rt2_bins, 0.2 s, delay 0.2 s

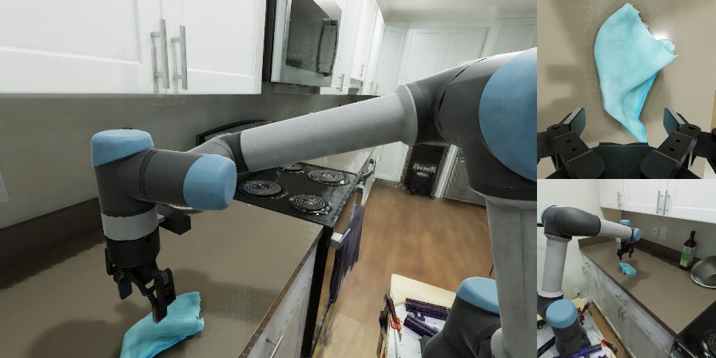R 582 299 102, 0 0 -100, -100 8 0, 85. Camera 253 539 480, 37 -86 -34, -91 -42 7

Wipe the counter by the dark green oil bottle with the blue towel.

0 128 128 128 128 128 128 0
